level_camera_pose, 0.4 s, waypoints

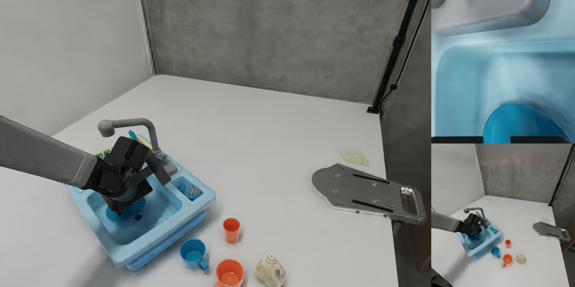R -274 509 460, -15 78 61, 58 57 -59, 0. Camera 565, -2 58 82, 100 4 0
R432627365485578561558557441000

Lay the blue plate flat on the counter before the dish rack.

R432618358481580556557556440000
